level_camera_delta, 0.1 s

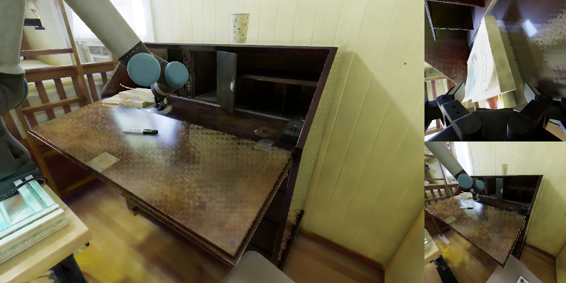R -260 241 886, -52 44 74, 25 90 -36, 85. Camera 296, 0 47 88, 100 1 0

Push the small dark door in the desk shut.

R507497493500500499501
